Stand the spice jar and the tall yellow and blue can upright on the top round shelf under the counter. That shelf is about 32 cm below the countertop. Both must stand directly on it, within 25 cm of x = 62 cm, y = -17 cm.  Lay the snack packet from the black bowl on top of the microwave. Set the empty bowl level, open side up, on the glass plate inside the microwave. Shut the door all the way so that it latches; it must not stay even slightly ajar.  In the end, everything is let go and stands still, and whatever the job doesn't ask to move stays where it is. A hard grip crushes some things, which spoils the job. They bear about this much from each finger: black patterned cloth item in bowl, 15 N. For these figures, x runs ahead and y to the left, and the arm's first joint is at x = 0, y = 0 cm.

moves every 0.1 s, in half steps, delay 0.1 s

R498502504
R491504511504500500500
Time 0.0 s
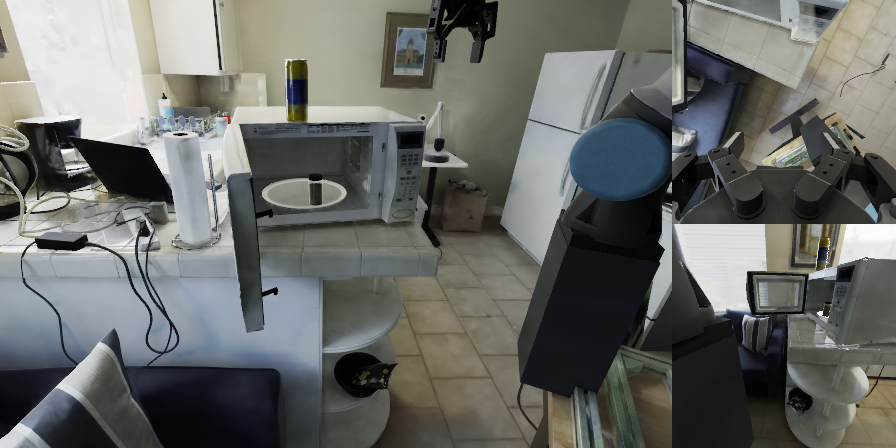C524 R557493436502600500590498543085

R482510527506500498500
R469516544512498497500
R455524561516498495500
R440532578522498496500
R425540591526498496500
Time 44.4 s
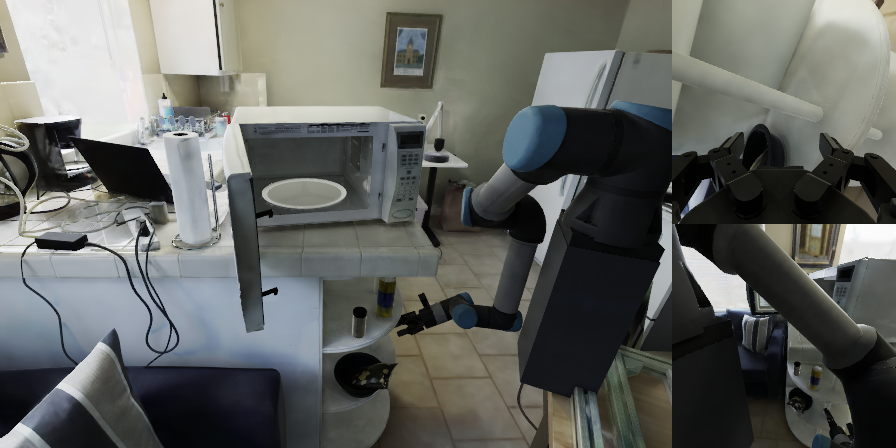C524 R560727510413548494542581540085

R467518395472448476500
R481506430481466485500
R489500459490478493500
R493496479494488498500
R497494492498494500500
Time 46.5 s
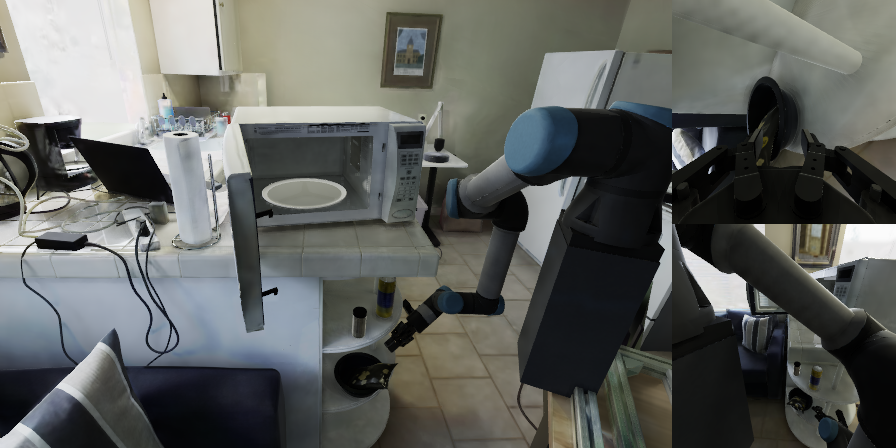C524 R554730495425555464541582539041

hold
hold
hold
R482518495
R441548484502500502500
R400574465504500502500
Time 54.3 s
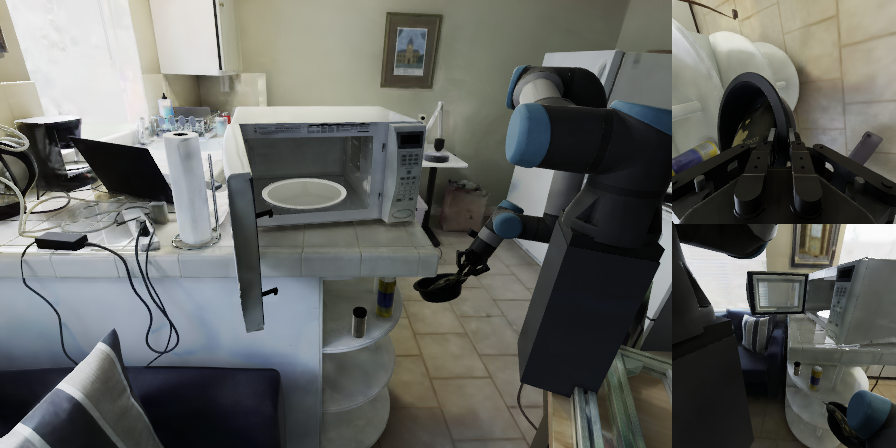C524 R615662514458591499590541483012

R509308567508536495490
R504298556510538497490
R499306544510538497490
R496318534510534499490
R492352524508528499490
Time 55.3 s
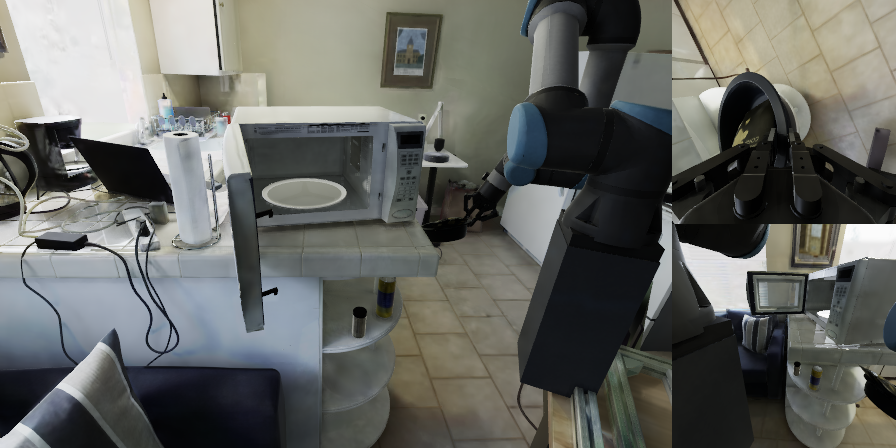C524 R617617527464592517582540459012

R494496502
R494498502
hold
hold
hold
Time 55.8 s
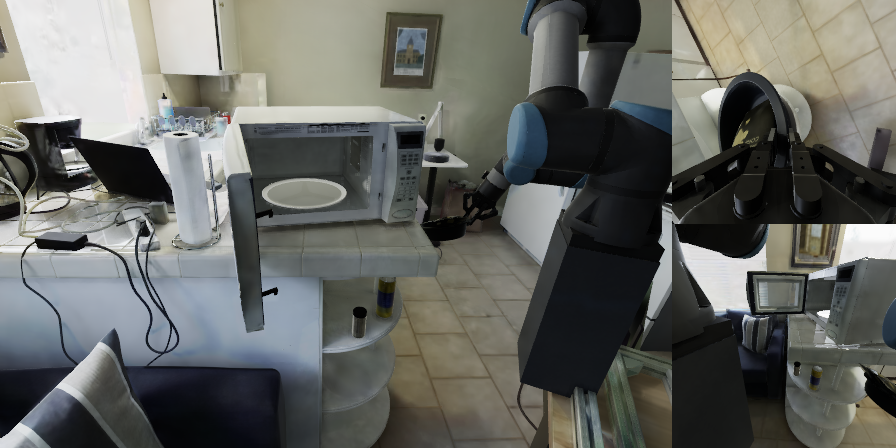C524 R617616527464592518582540459012

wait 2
R499490508500502500490
R494458532504508504490
R485408565509518509490
R471346600517528515490
R453282627522538524490
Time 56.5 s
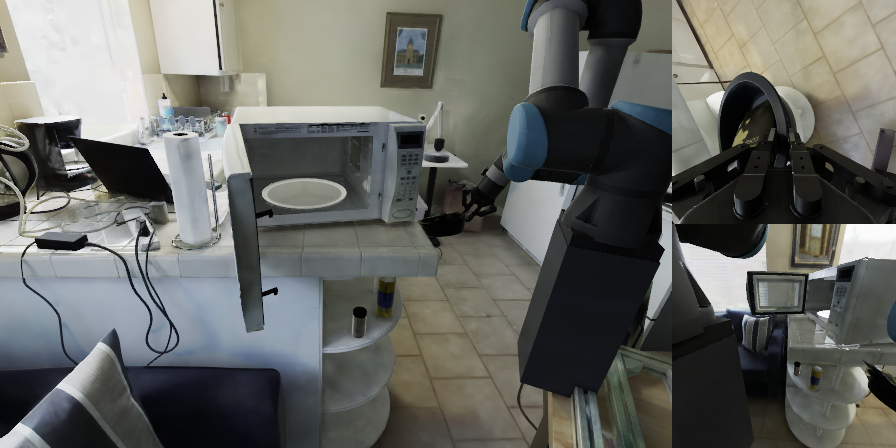C524 R615611530463591520580542457012

R458312605519530521490
R444268608522534528490
R428230603524536534490
R440276580518528529490
R423238571519530536490
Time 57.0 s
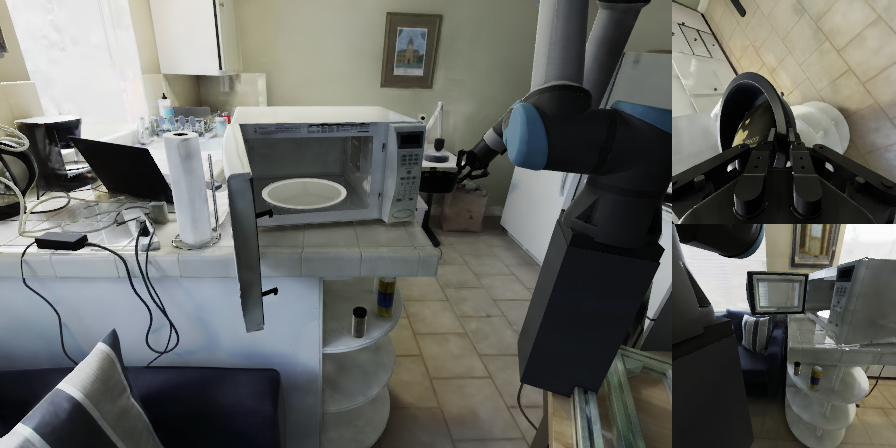C524 R608579547457582537565557449012

R441306546514520527490
R427272539514522533490
R416250526515520537490
R431296517512516531490
R427288505512514533490
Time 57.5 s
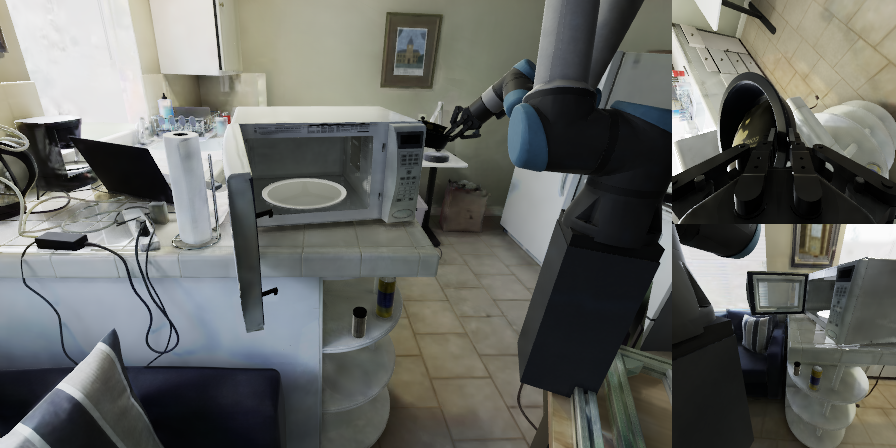C524 R597545555450571550548570447012

R432308495510512529490
R444342492506508525490
R460386493505506518490
R476430494503504510490
R488462497502502506490
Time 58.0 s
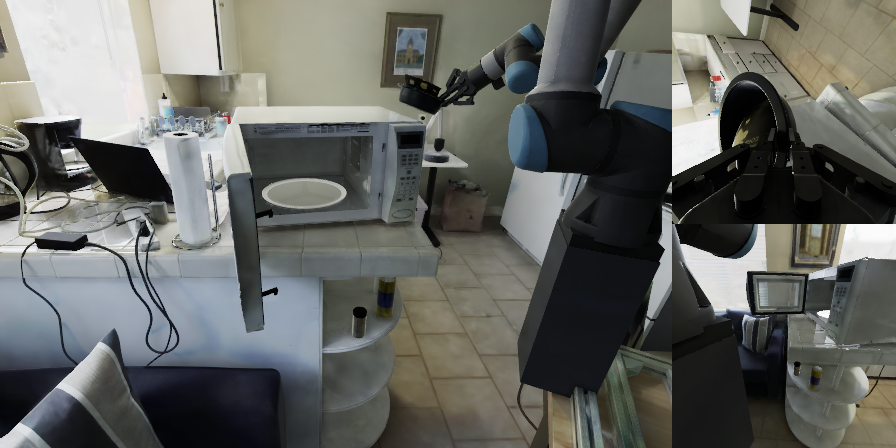C524 R588519555443561556534579448012

R494480500
R498490502
R500494502
R500496502
hold
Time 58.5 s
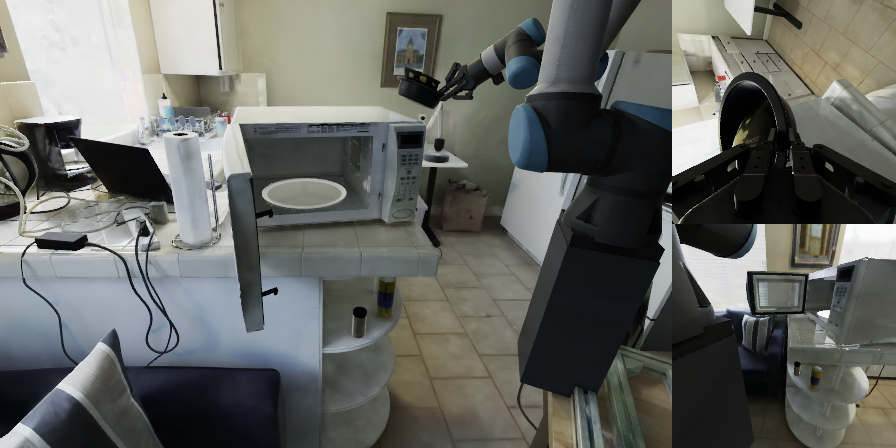C524 R587515554443560556532580449012

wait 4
R492500505504496496490
R462494521519484487490
R419488542542468477490
R367482561565452465490
R315476567587438456490
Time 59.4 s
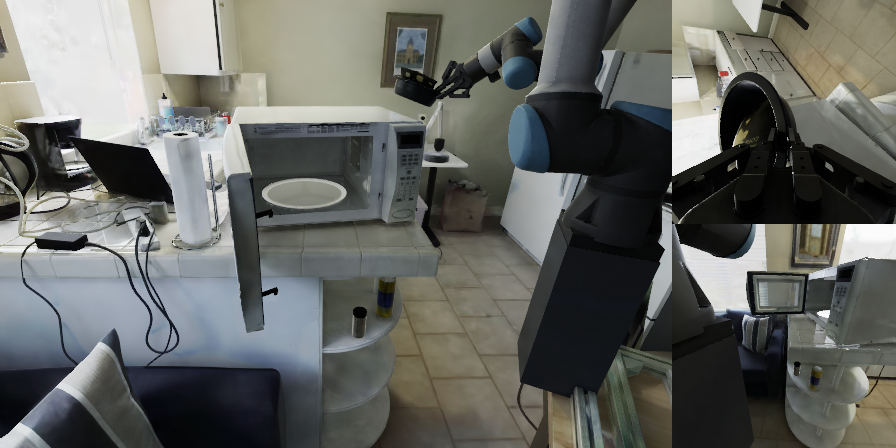C524 R582514557442558557539582457012

R273476562604430451490
R246476546612426452490
R299484528587444462490
R303490508585450468490
R326494495574458473490
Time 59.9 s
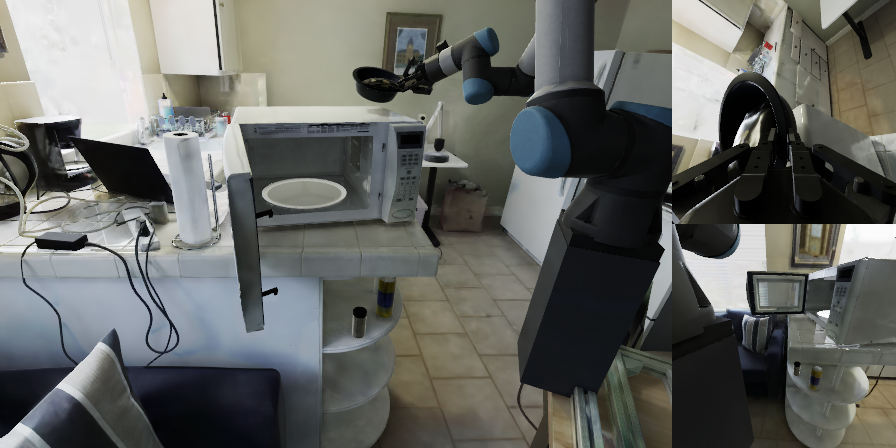C524 R551509565433542561562577516012

R356498490562466480490
R398502491543476487490
R438504492527486492490
R468506496512494495490
R486506499506498496490
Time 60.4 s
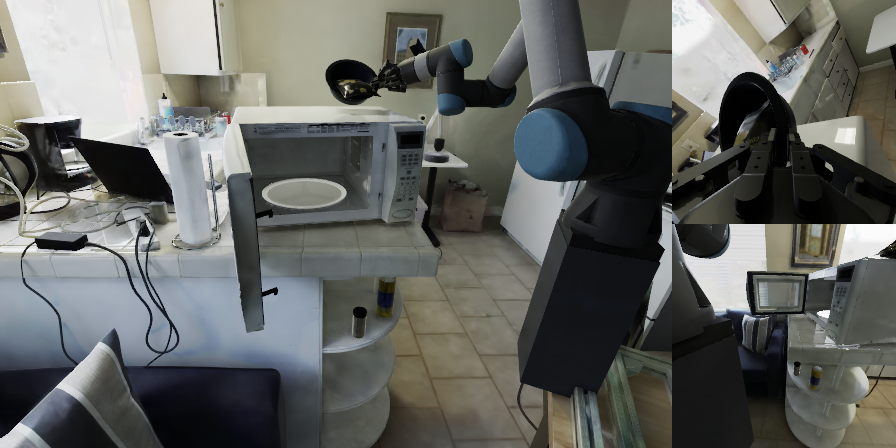C524 R532508564426531560564561546012

R494506500
R498506502
R500506502
R500506500
hold
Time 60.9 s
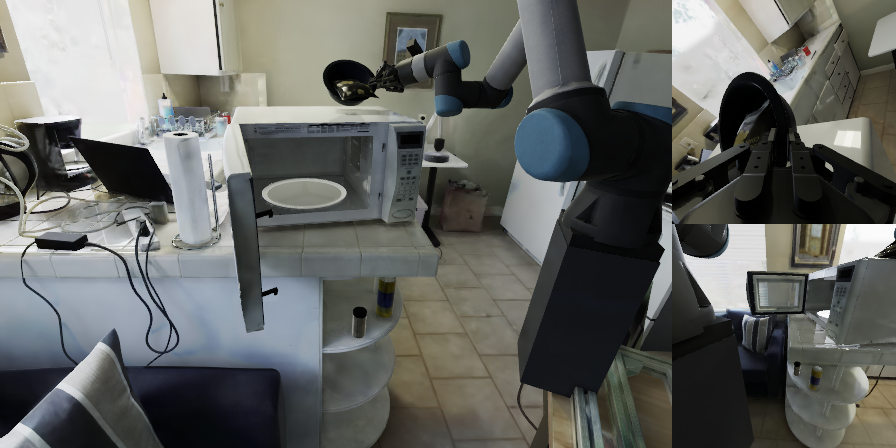C524 R530509564426531560564560548012

hold
R503504492514500505490
R505508484529500508490
R506508476545500511490
R508506471555500514490
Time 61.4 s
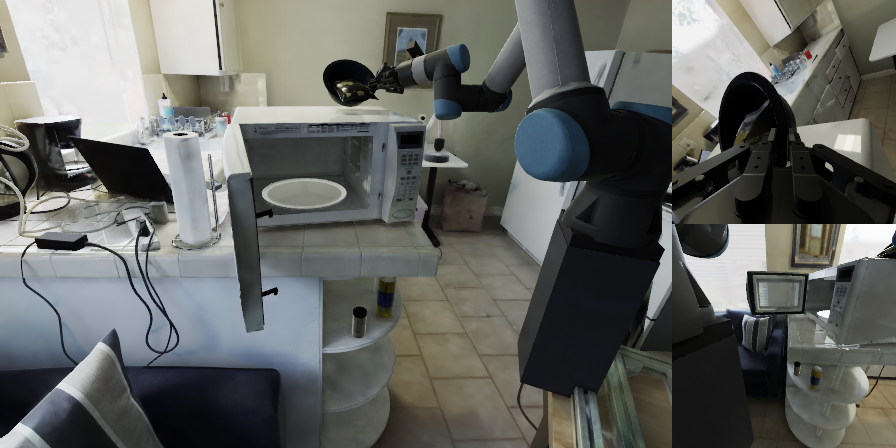C524 R530509563426527562564558551012

R508500475559500516490
R508494478561498516490
R506488496557498514490
R503484514553500514490
R500484526545500511490
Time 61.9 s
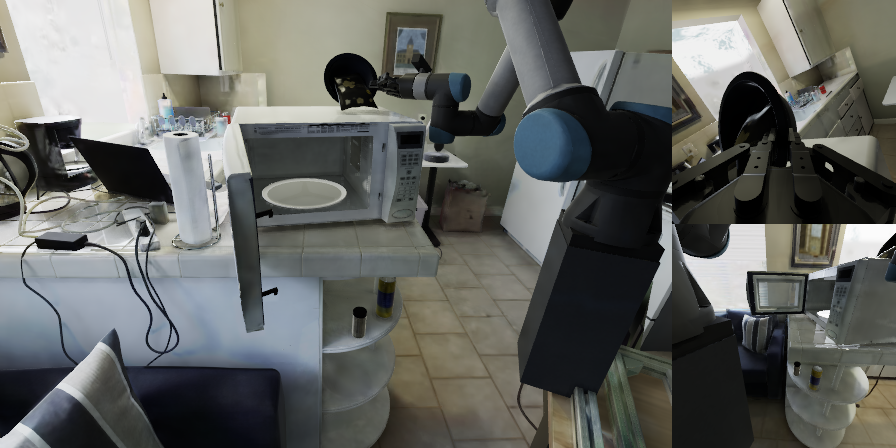C524 R531509561425502566560545567012

R497488536535500509490
R495490540528500506490
R495492544520500505490
R495492544516500505490
R495494542514500503490
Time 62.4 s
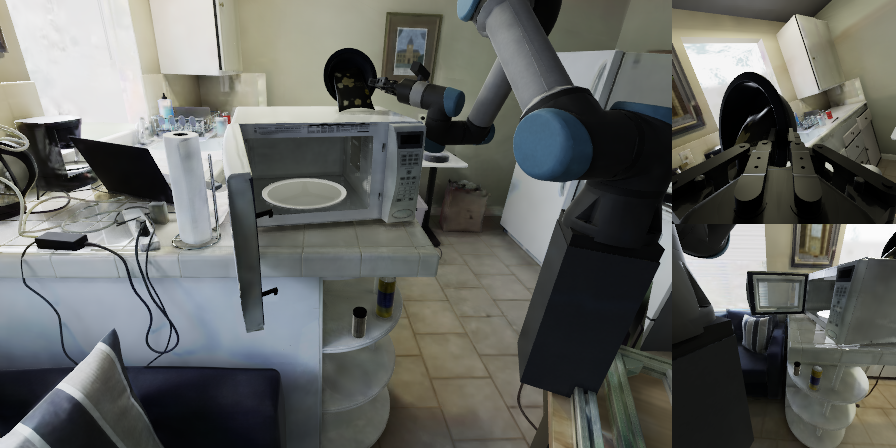C524 R530507565425486565558534574012

R495494538512500503490
R496494532510500503490
R496496528508500503490
R496498526
R494498524
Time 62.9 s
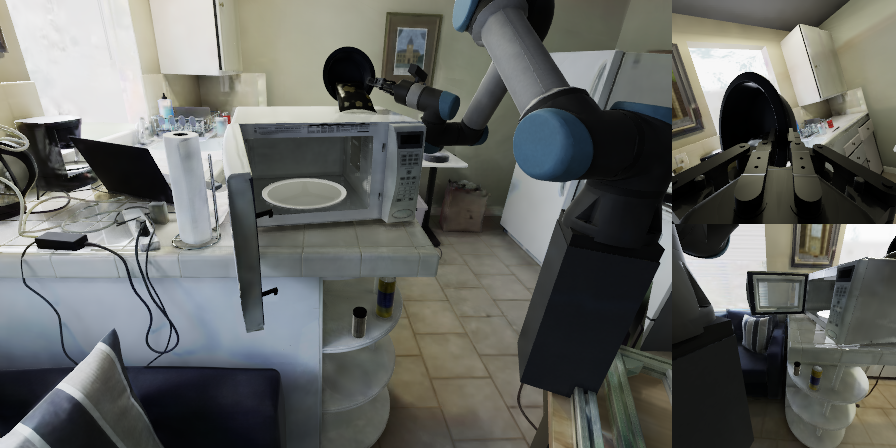C524 R529507571425481564557530576012

R494500524
R494500522
R497500520502500500490
R497500518
R497500516
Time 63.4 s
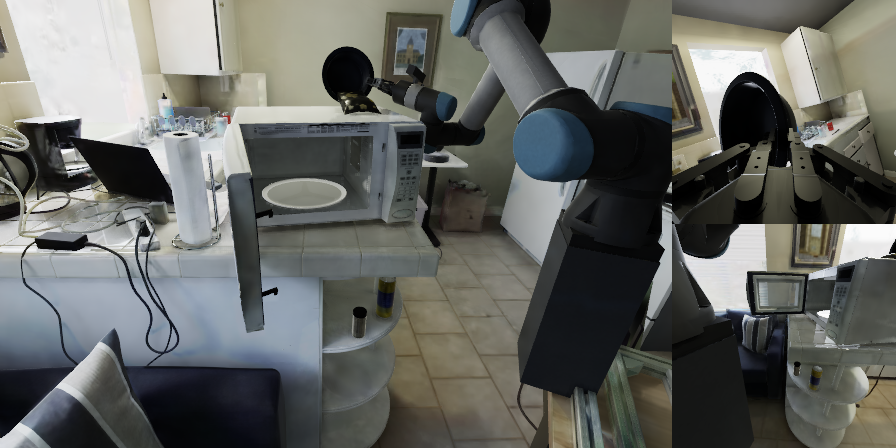C524 R529507574425480564557529577012

R497500514
R497500514
R497500512502500500490
R497500512
R497500510
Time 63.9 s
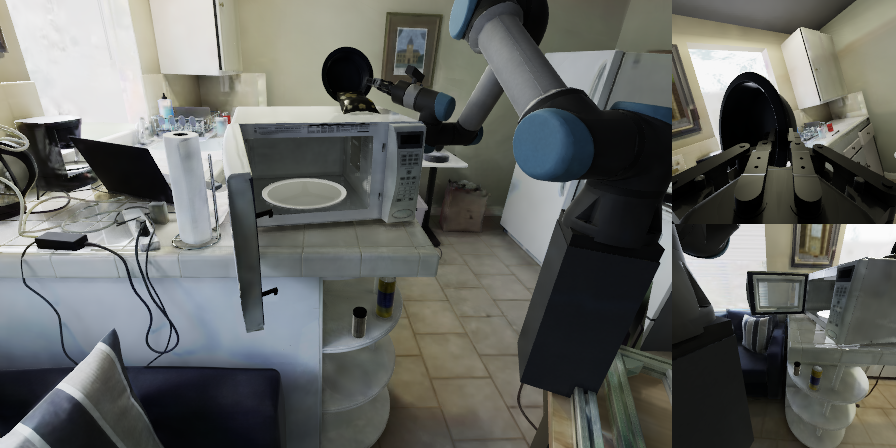C524 R528507576426479563557529577012

R497500510
R499500510
R499500510
R499500510
R499500510
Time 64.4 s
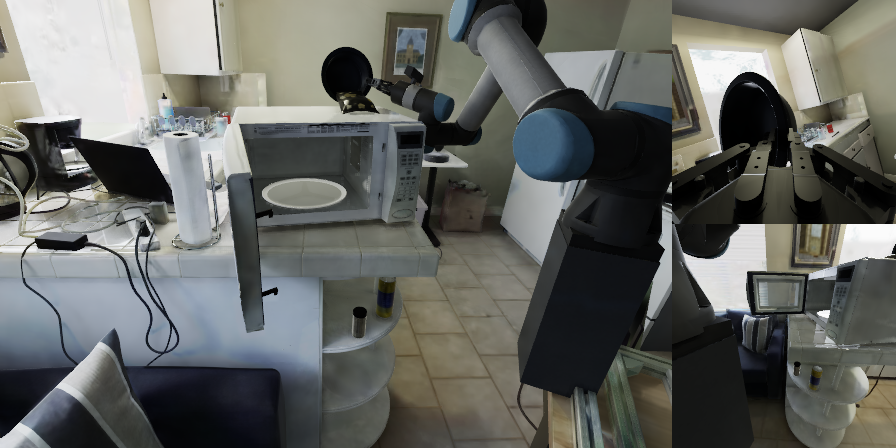C524 R528507577426479563557528577012

R499500510502500502490
R499500510
R499500510
R498498506
R498498504
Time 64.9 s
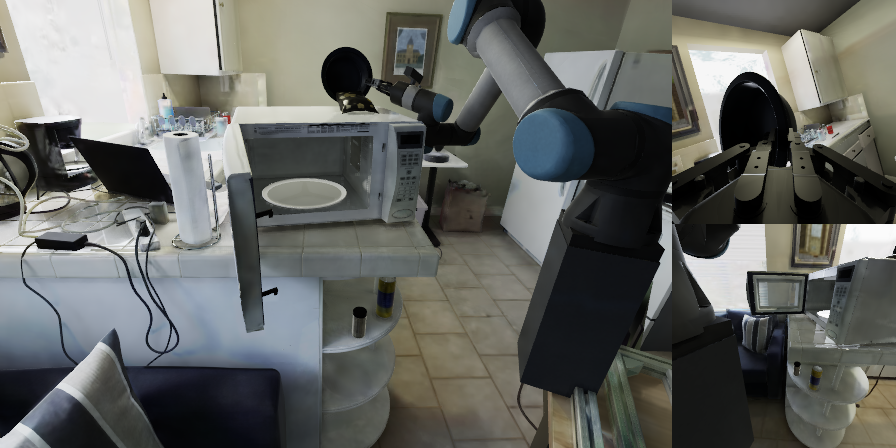C524 R528507579426478563557528577012

hold
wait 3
R499500510
R497500516
R496500522502500500490
R496500526
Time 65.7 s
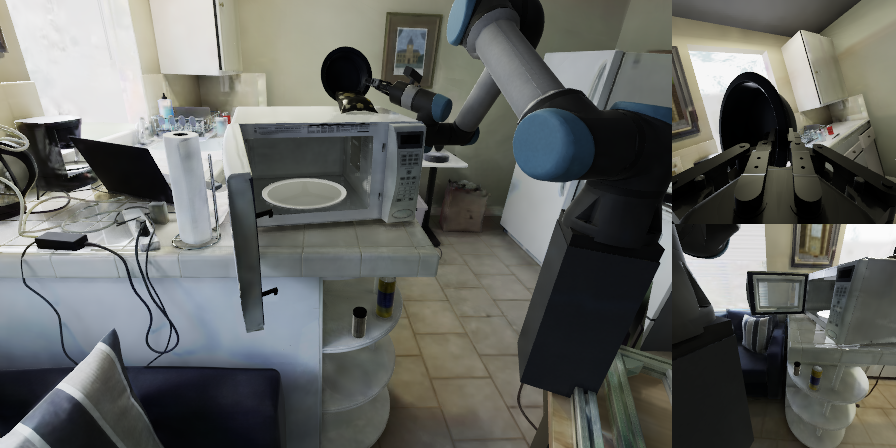C524 R527507580426477563557528577012

R496500526
R496500524
R496500522
R497500520502500500490
R497500518
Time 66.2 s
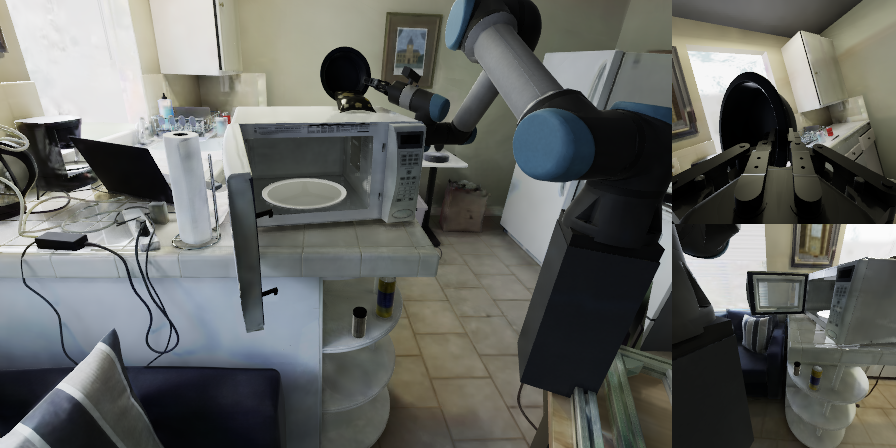C524 R527506584426477563557528577012

R497500516
R497500516
R497500514
R497502512
R497502510502500500490
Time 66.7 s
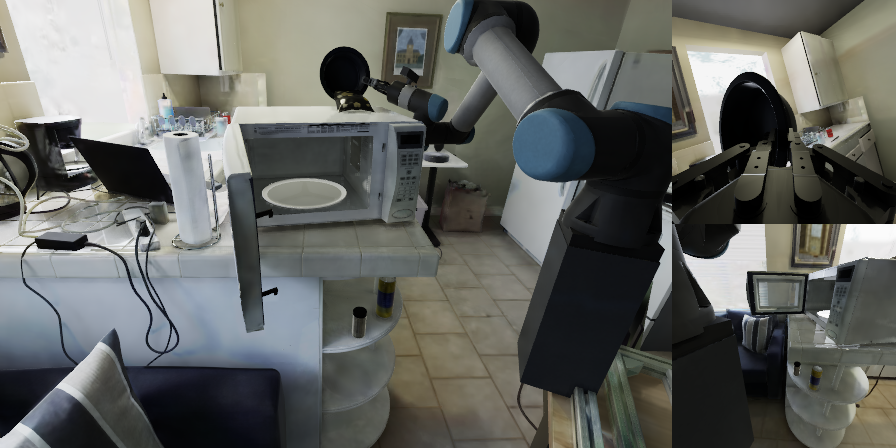C524 R526506586426476563557527578012

R497502510
R497500510
R497500508
R499500508
R499500508
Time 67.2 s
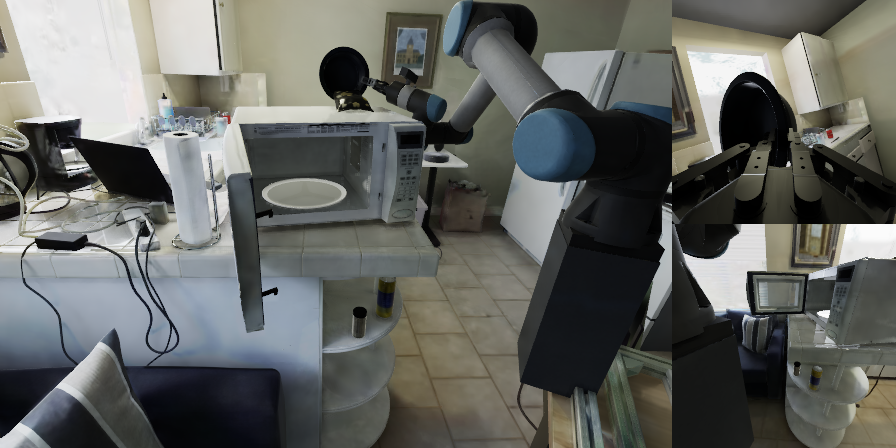C524 R526506588426476562557527578012

R499500508
R499500508
R499502508
R499502508
R499502508
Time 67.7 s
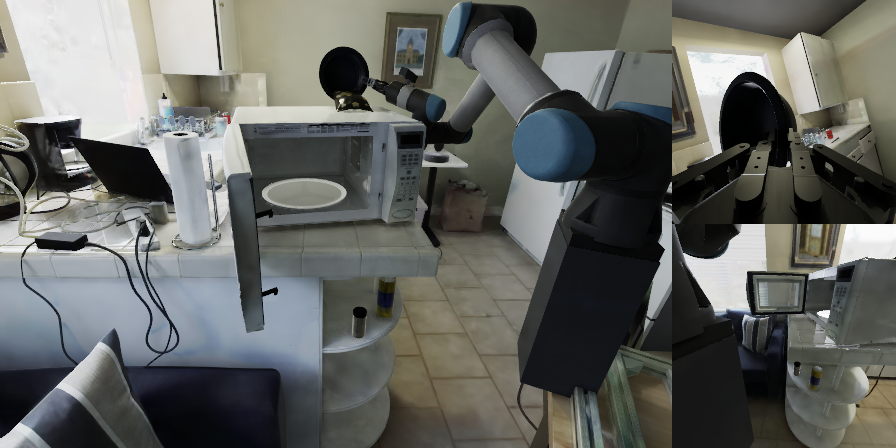C524 R526506589426476562557527578012

R500500506
R500500504
hold
hold
hold
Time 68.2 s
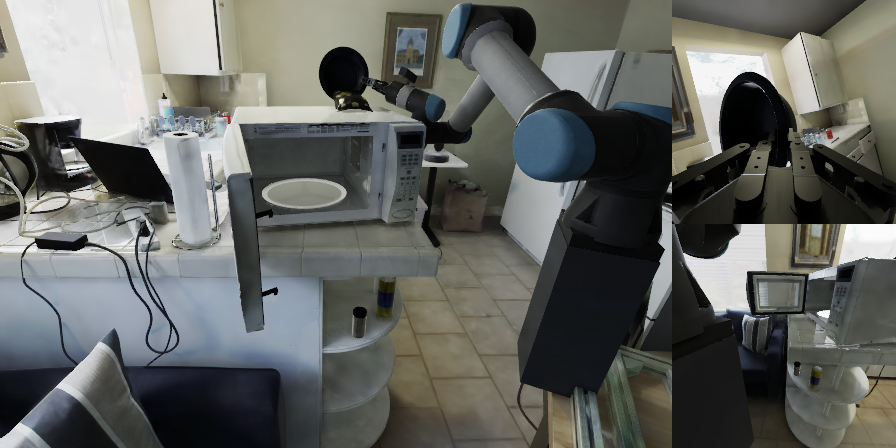C524 R525506590426476562557527578012

R502488478516500495490
R507462426547500483490
R513442375576500471490
R516436361585502468490
R514448387568502475490
R512464423545502483490
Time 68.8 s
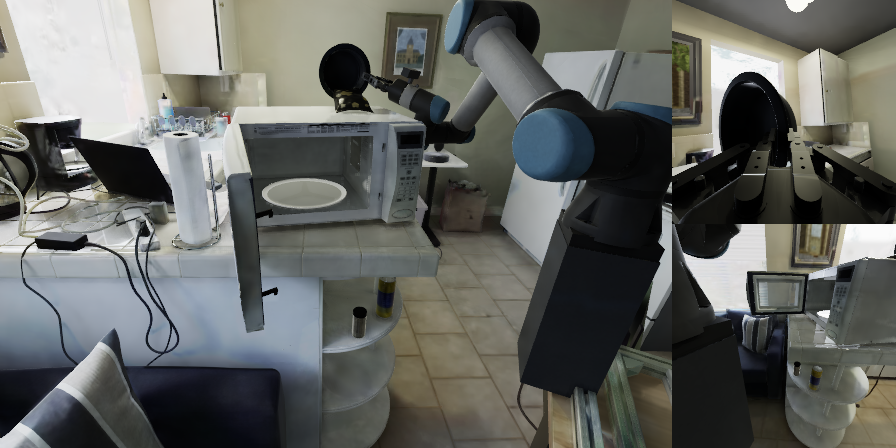C524 R526502578423468555558502581012

R507478456527502490490
R506486478514500495490
R505490488506500498490
R504490494
R504492496
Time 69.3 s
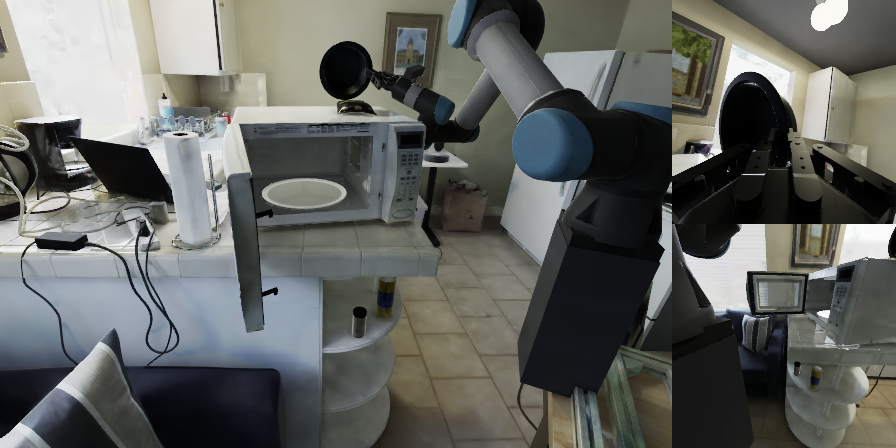C524 R527499571422464551558486580012

R504494498
hold
hold
hold
hold
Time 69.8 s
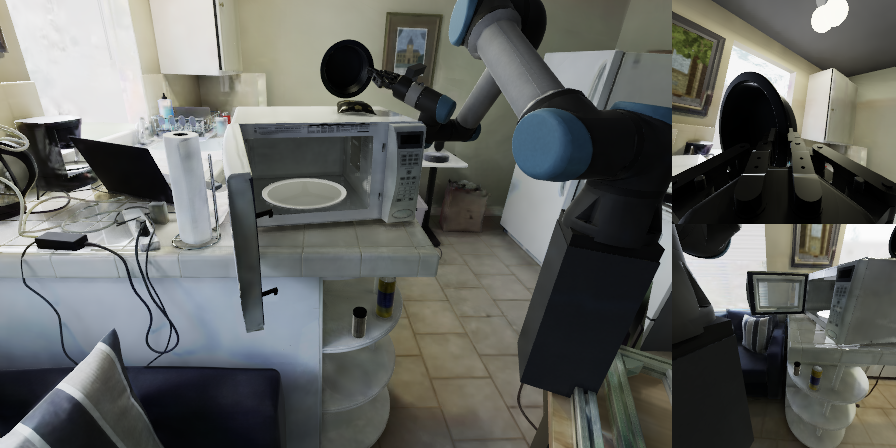C524 R528498571422464551558486580012

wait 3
R498498498
R497486488492498499490
R494470471480496501490
R494452447466494504490
R492438419452492505490
R492430389439492506490
R492428359429490507490
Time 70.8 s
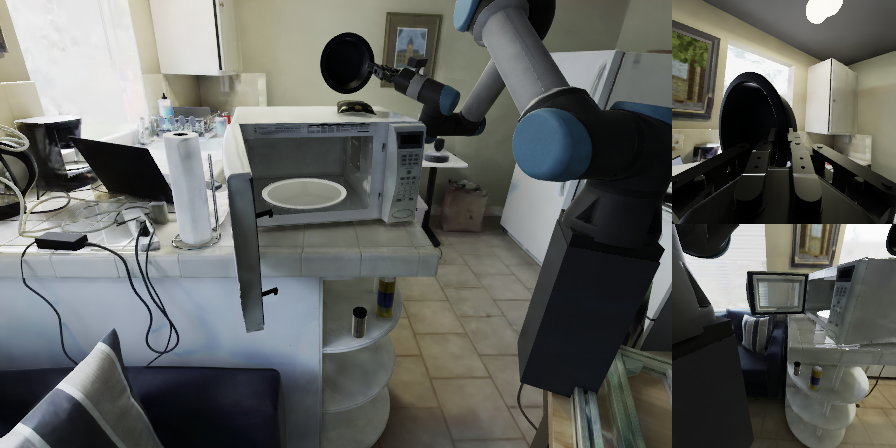C524 R527493566421470553557497582012

R496436327423490508490
R501450300417490508490
R506468278415492510490
R513488264415494508490
R517506261419496508490
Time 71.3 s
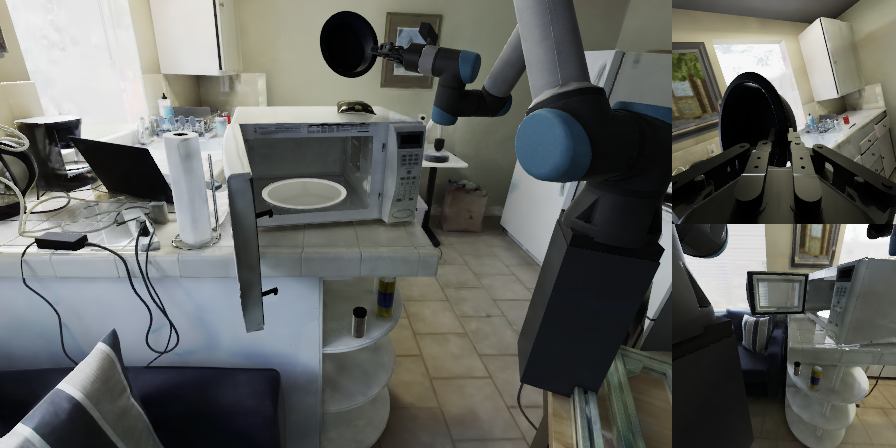C524 R527483540419489558552532579012

R521522267425496507490
R522534285433498505490
R519536317446498504490
R514532361460498503490
R509524408474500502490
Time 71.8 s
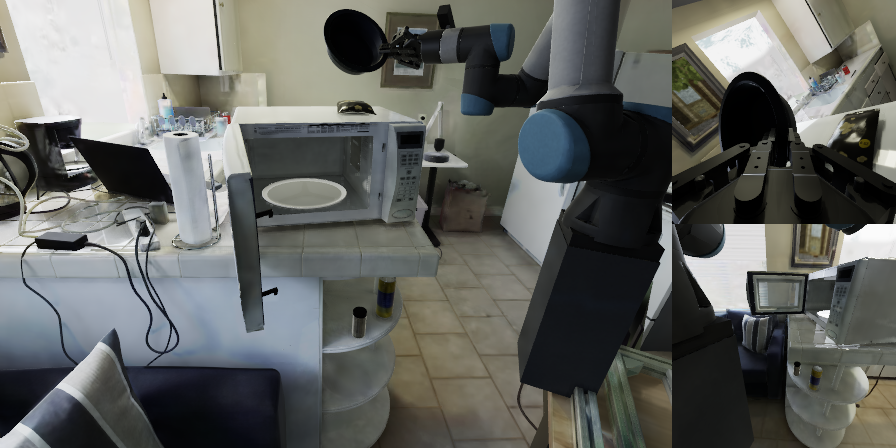C524 R530486508418508557549561562012

R504514446486500501490
R502508470492500499490
R499504486
R499502492
R498502496
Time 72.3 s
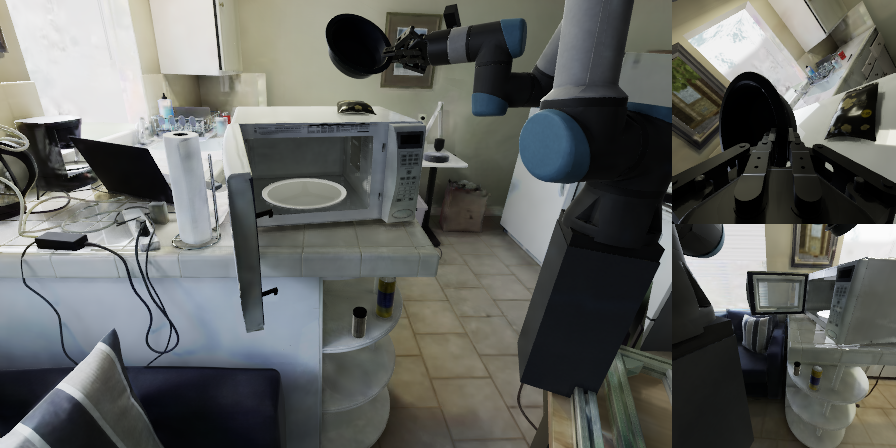C524 R531488499418513556549567556012

hold
hold
R492508493498500500490
R472528478486500501490
R443562450468502500490
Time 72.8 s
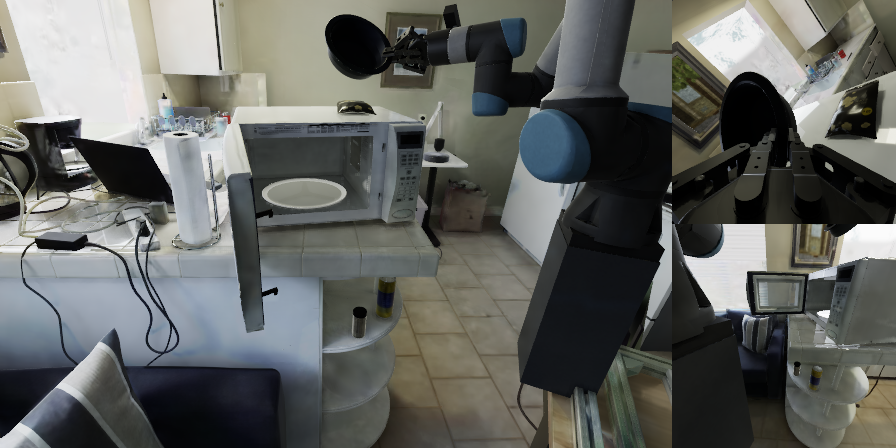C524 R531488498418513556549567556012

R416604414450504496490
R395646374432506491490
R388680331423510482490
R414650357439508484490
R426664332440510476490
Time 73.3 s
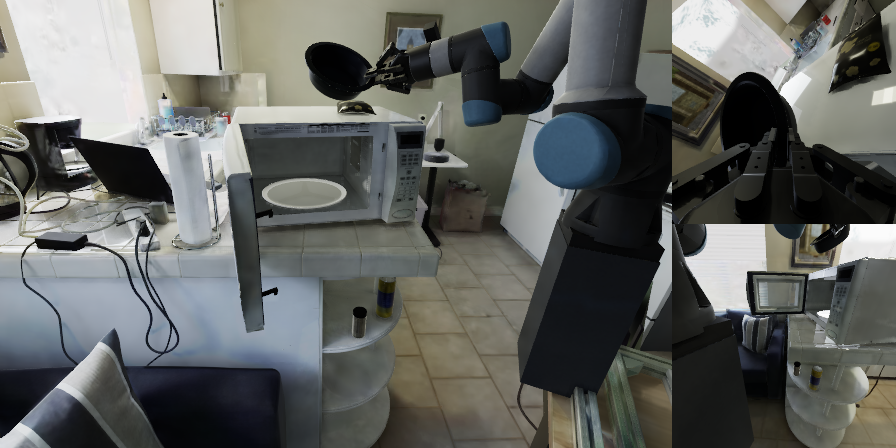C524 R518504484420530552552578536012

R447672314446512468490
R465636349458510473490
R480642334462510469490
R496634337468510468490
R507624344474510466490
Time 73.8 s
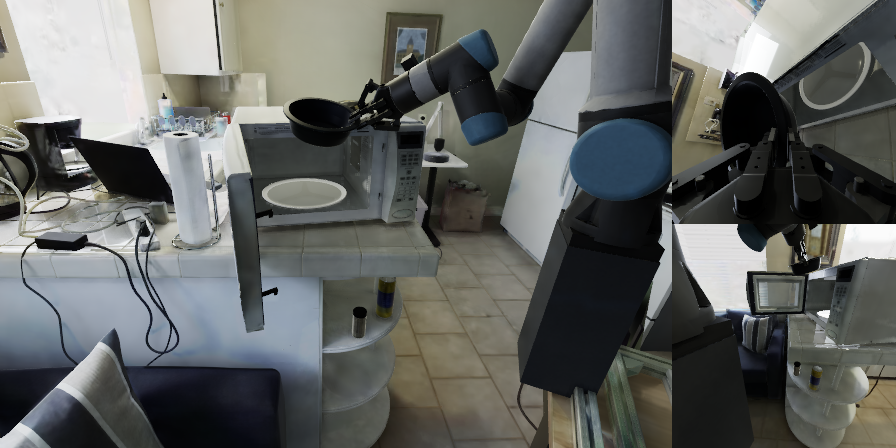C524 R510527459428553545564576512011

R513602373482508473490
R512570413489506479490
R510542449495504488490
R506524474496502494490
R503514488
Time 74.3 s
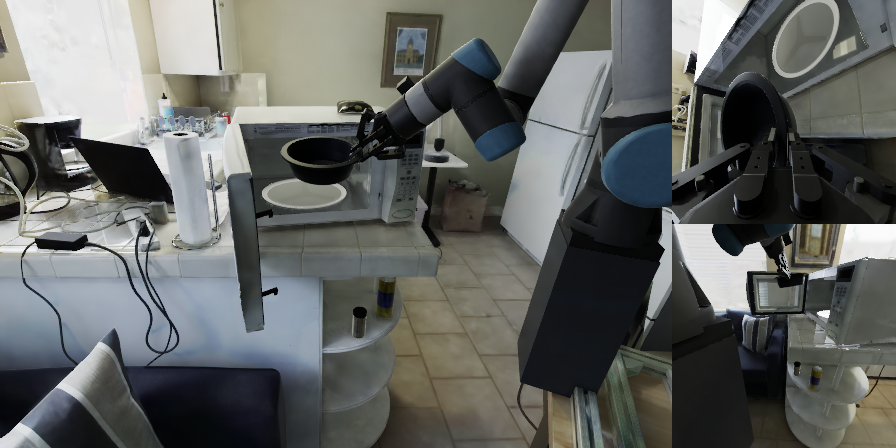C524 R511540442437566542573568503011

R502508496
R500506500
R500504500
hold
hold
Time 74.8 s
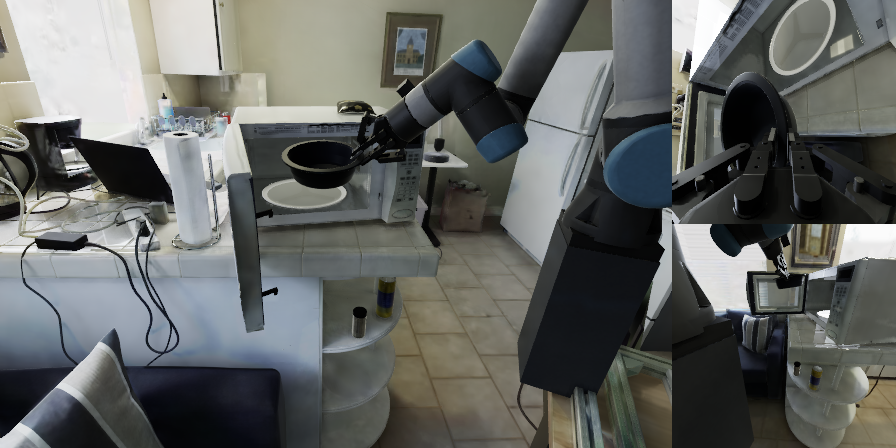C524 R511541441438566542574567502011

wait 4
R495502508500504500490
R484510527496512500490
R470524556492526499490
R451542591488540499490
R435560624484556499490
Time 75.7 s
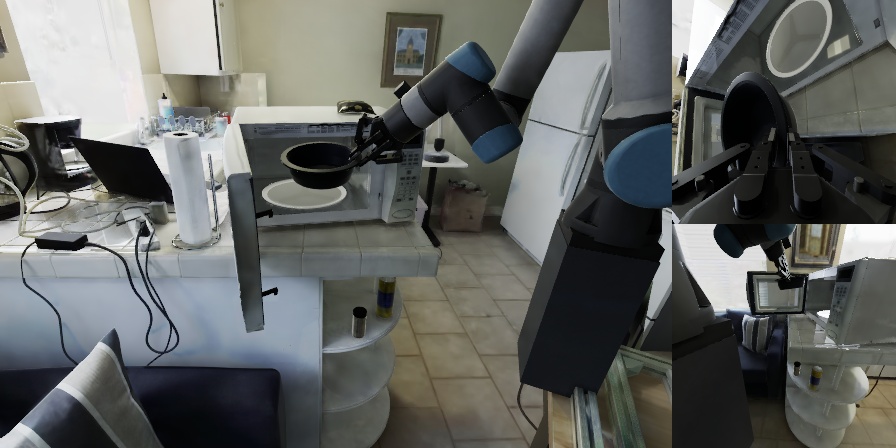C524 R510543444440567543574567498011

R421578651482572501490
R413594670482584503490
R411606682484592505490
R412614686489598509490
R416618684493600512490
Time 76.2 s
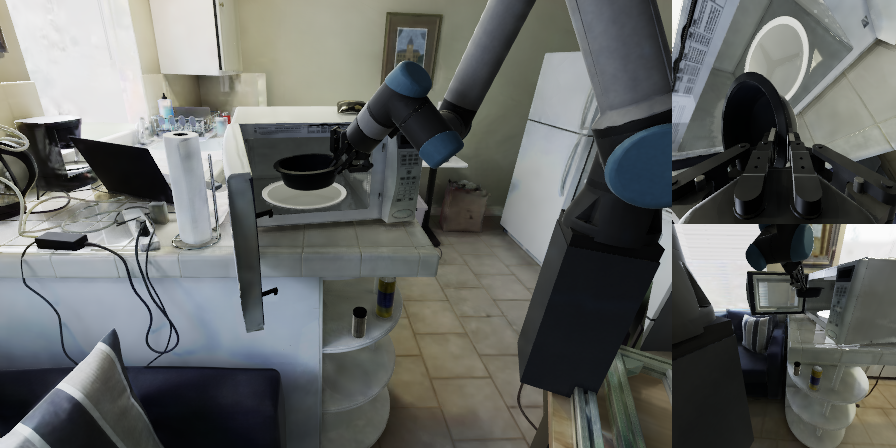C524 R498555467459572556566566464011

R425618675499598512490
R434614660505592514490
R446604640509584513490
R455592619513572513490
R467576594513558511490
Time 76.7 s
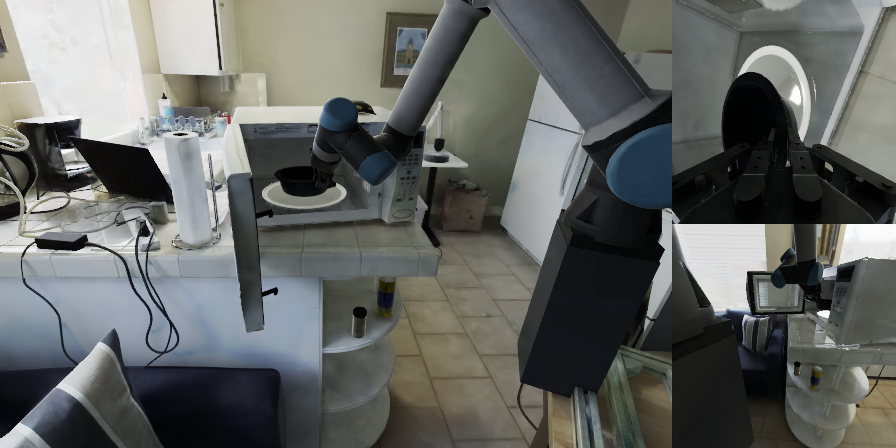C524 R487572492486571569537569437011

R477556567511542509490
R485536541508526505490
R490520523504516502490
R495510512502508502490
R498504504
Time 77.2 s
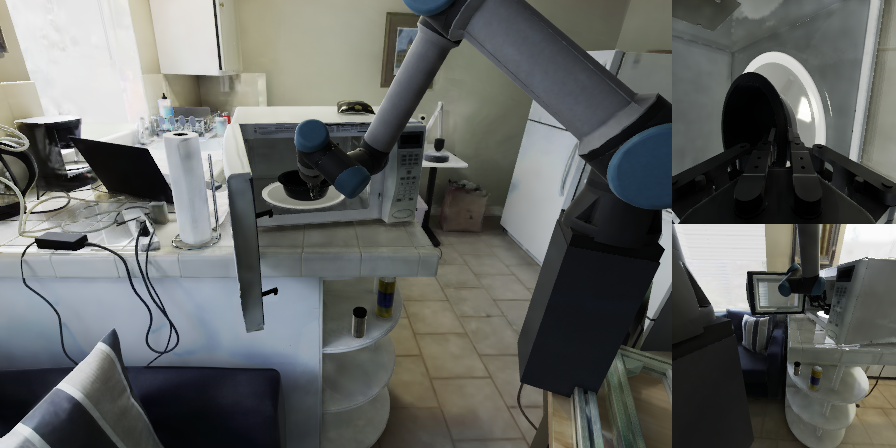C524 R484580502498567574520573435011

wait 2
R498502500
R498502500
R498504500
R500506500
R500506500
